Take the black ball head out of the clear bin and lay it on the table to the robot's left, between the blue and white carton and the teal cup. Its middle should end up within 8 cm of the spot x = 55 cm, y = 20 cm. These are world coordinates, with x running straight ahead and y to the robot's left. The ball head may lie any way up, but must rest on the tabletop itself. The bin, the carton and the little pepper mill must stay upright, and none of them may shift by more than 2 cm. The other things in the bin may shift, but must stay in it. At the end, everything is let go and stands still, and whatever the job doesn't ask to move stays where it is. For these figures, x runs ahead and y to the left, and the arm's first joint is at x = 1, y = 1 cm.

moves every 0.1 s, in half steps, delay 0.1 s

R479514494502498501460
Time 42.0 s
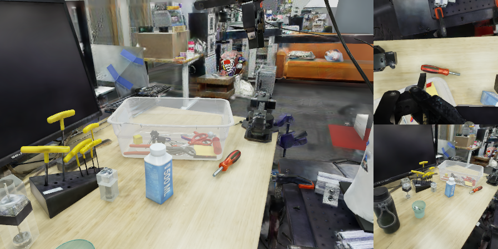C523 R548525427516597483458491410088e630440366

R459528489501496503460
R442542484501494503460
R440542488501494503467
R441538491502494505477
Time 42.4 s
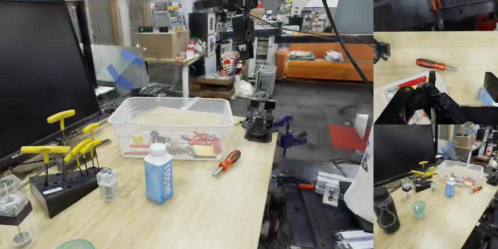C523 R539532425516598484461492408057e625439368

R441538493502492505486
R442538500502492505495
R438540505503492503500
R438538511503492503500
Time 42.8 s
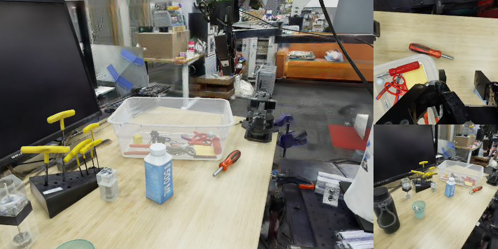C523 R527540424513598488467493406043e616438372

R440538512502492505500
R442538517502492505500
R444536519502492505500
R443536526502492505500
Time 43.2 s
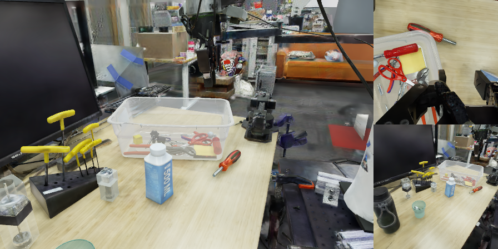C523 R515548428511599491473494404043e604438375

R444536528502492505500
R448538531502492505500
R448536531502492505500
R448536536502492505500
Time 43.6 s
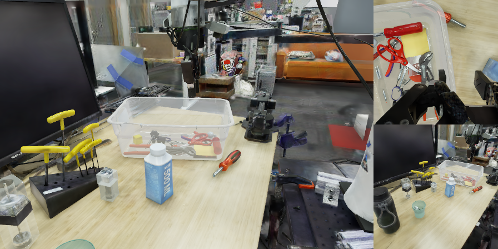C523 R504556434508599493479495402043e591440379

R451536539502492505500
R453536540502492505500
R455536541503492503500
R456536543503492503500
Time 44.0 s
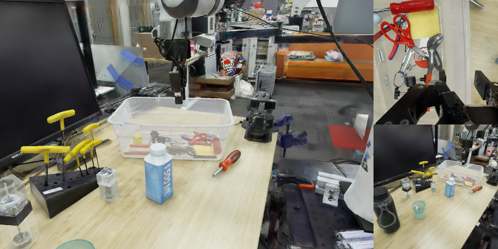C523 R495564442506600496485497401043e579444383

R456538543502490505500
R458540544502490507500
R460540545502492505500
R460540543502492505500
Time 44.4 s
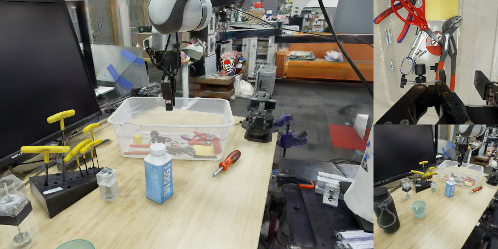C523 R487572452503600499492499400043e569450387

R460542543502490505500
R465546542500492504500
R466546540
R476528523
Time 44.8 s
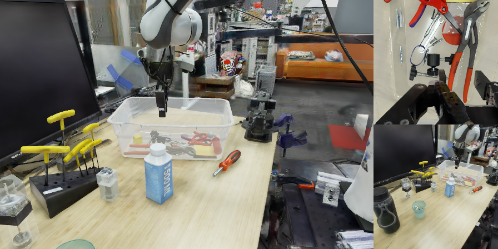C523 R481582460501600500497500400043e561457392

R481524516
R484522515
R481532521
R484526515
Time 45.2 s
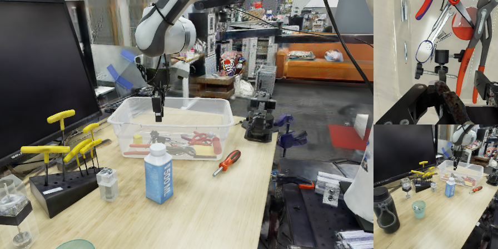C523 R478588464501600500497500400043e556462395

R488514508
R491508507
R491516507
R489518507
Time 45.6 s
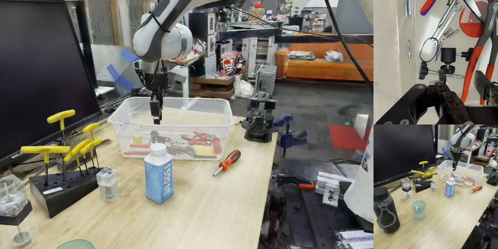C523 R476591466501600499497499400043e554465397

R490512505
R493510506
R493510506
R492510503
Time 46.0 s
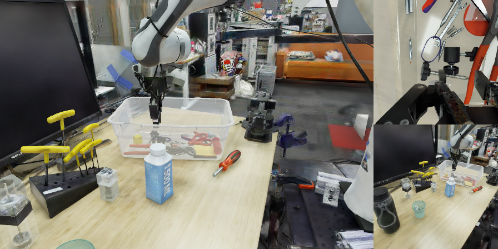C523 R475594467501600499497500400043e552467398

R493504502
R496500500
hold
hold
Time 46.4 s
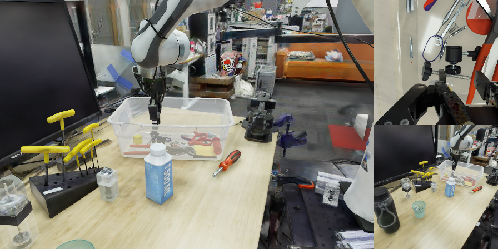C523 R475594468500600499497499400043e551468398

hold
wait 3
R496520499
R494542500502502501500
R493554502
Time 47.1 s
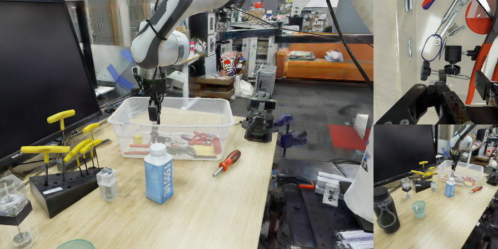C523 R474598467500600499496499400043e550470399

R495544502
R495528502
R497514501
R497516501
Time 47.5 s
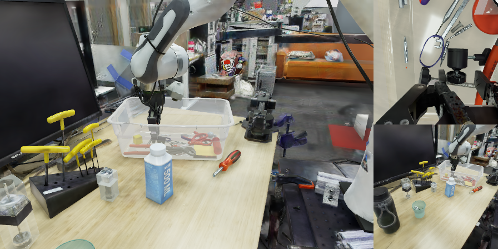C523 R474605468500600500496500400043e548474400

R498516499
R500516500
R499512502
R497510501
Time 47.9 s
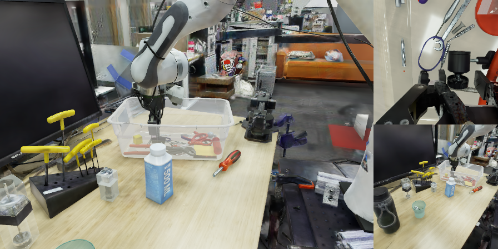C523 R474608468500600500496500400043e547476401

R498512499
R500516500
R499512502
hold
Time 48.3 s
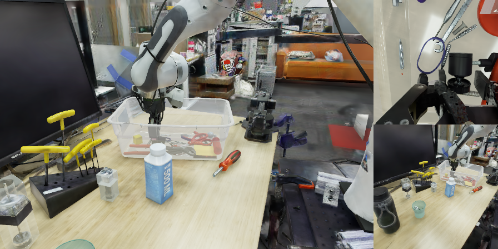C523 R474611468500600500496500400043e546477402

hold
hold
hold
R500498500500502500460
R500498500500502500460
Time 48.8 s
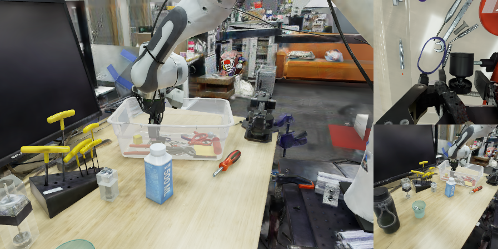C523 R473611468500600500495500400040e546478402

R500498500500500500460
R503500499500500500469
R503500499500500500471
R503500499500500500471
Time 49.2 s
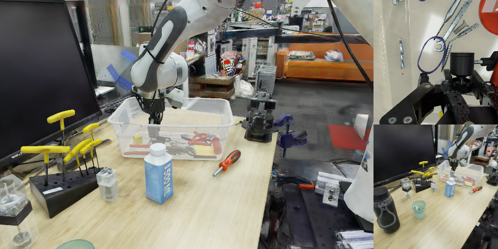C523 R473611468500600500495500400029e546478402

R500500500500500500471
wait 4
R500494506
R501490515
R500482517
R501478513
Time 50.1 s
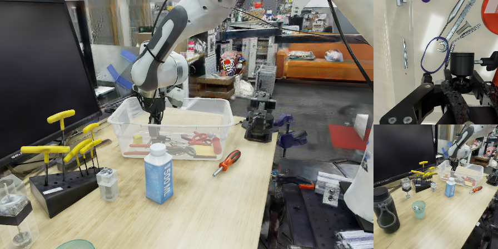C523 R474609470499600500495500400029e547477402

R500466504
R502456501
R502430494
R502412488
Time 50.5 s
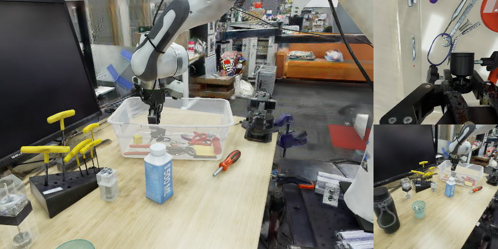C523 R473600470499600500496500400029e550472401

R501402479
R504402474
R502408471
R503408469
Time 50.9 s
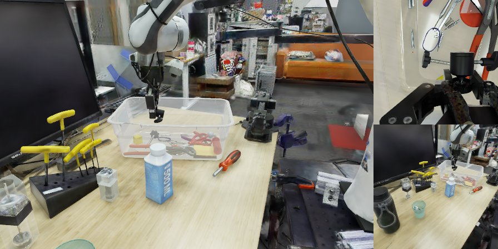C523 R473579465499600500496500400029e556462396

R505424476
R504440482
R503474493
R501494498
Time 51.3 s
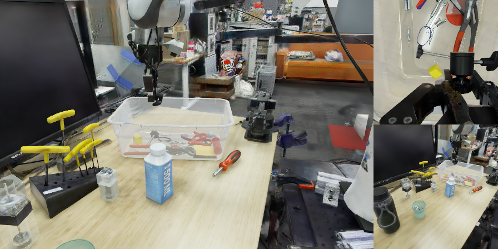C523 R473566461499600500496500400029e561456392

R501506503
R500502504
hold
hold
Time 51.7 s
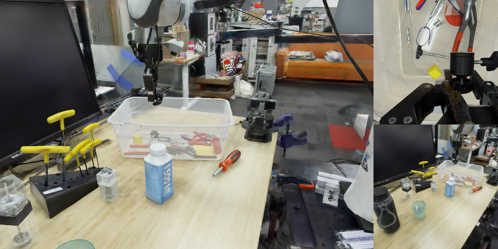C523 R473567461500600500495500400029e562456391

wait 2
R498500476
R497500452
R499500429
R503498430
R503498435
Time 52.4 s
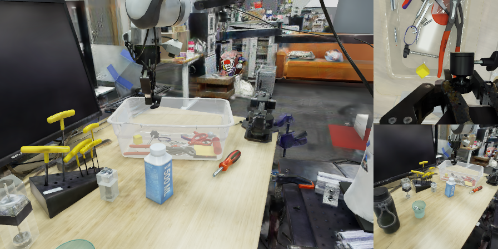C523 R473567449500600500496500400029e564453387

R501498434
R500500432
R502500432
R502500432
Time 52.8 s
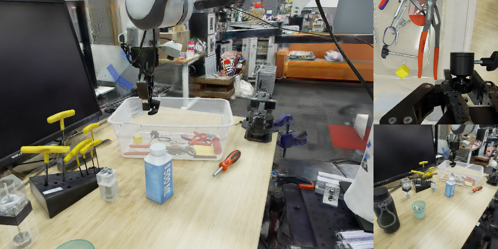C523 R472567435500600500496500400029e567450382

R502498432
R502498432
R501498434
R501500434
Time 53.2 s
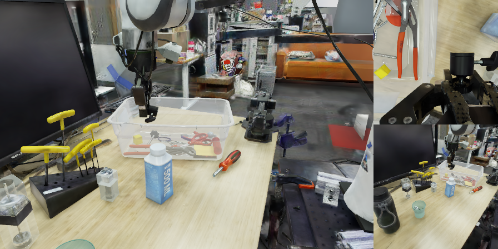C523 R472566421500600500496500400029e571447379

R500500432
R500500432
R502498432
R501498434
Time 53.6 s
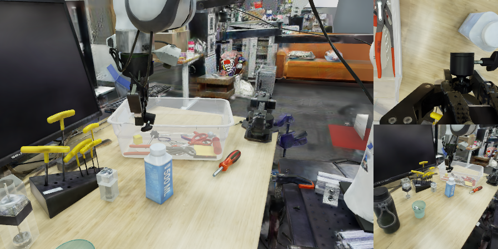C523 R472566407500600500496500400029e573445375

R501498434
R499498434
R501500434
R501498434
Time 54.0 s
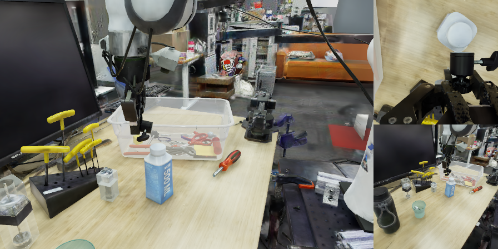C523 R471566393500600500496500400029e575444372

R501498434
R501498434
R501502434
R501508434
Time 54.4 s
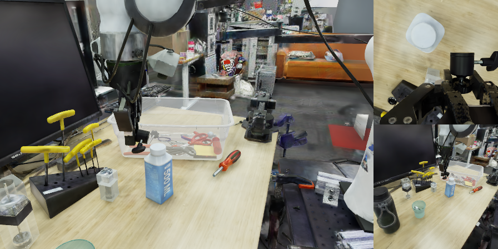C523 R471566379500600500496500400029e576444370

R499512434
R500522438501502498490
R498530442
R495542451
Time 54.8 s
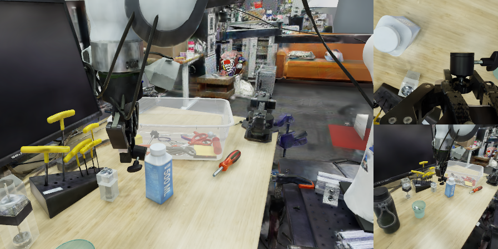C523 R471570365501600500495500400029e574445367

R495550456
R499558470
R498564476
R499566487
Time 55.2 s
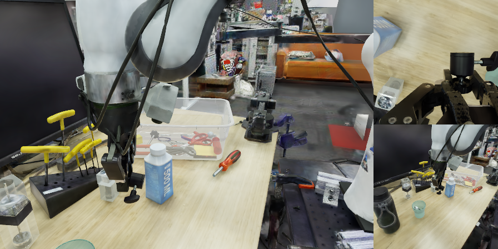C523 R471582358501600500495500400029e568448365

R497566490
R500566496
R498566499
R498562499
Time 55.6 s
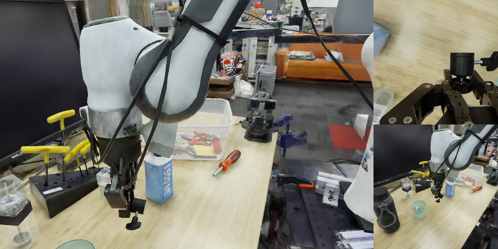C523 R471596357501600501495501400029e560453363

R498554499
R498542499
R498520499
R498516499
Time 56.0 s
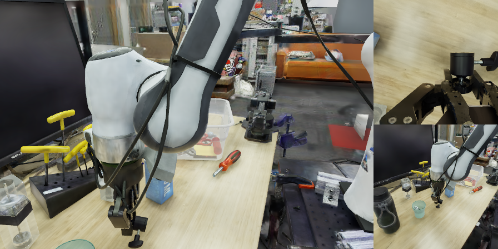C523 R471605357501600501495501400029e554458363

R499516497
R501524498
R498522499
R498510499
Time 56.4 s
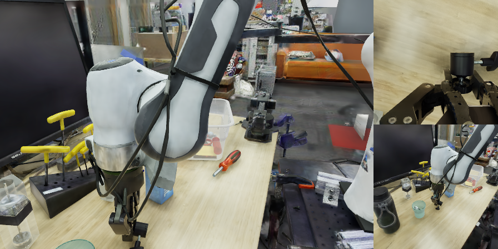C523 R471609357501600501495501400029e552460362

R498508499
R500512500
R500516500
R498516499
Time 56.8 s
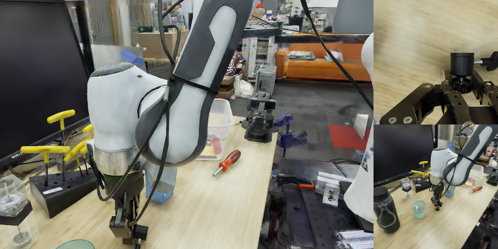C523 R471611357501600501495501400029e551461362

R498508499
hold
hold
hold
hold
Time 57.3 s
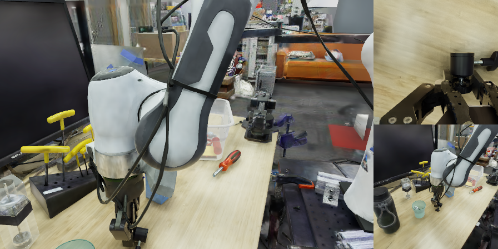C523 R471611357501600501495501400029e550462362

hold
R501502498500500500514
R501502498500500500514
R501500498500500500514
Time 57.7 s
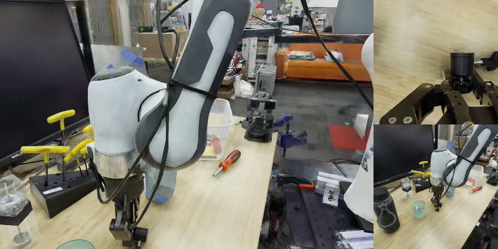C523 R471612357501600500495501400035e550462362

R498496499499500502508
R497478501
R502466501
R504452500
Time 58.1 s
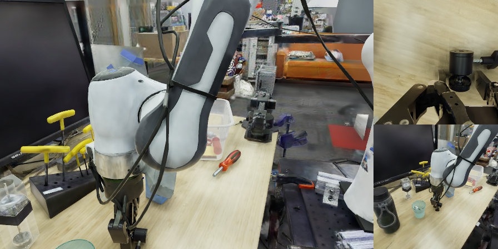C523 R470610357500600500495500400044e552460363

R506446500
R504428501
R506414502
R506402502
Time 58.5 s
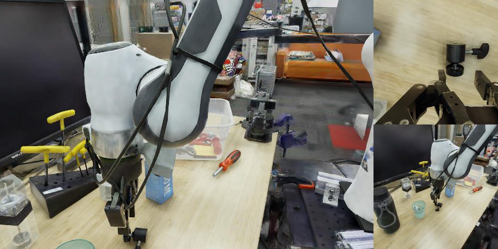C523 R470596357499600500495500400044e559454363

R508406501
R506426502
R506440502
R504470501
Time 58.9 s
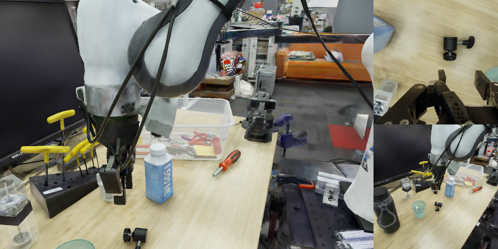C523 R470581357500600500494500400044e567448364

R504488501
R504498501
R501496503
R502496501
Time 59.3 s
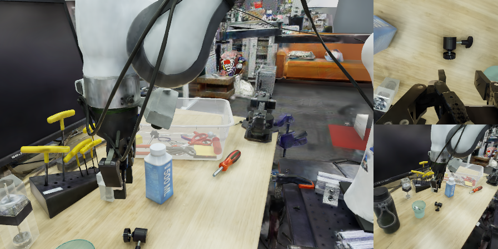C523 R471579357500600500495500400044e569447365

hold
hold
hold
hold
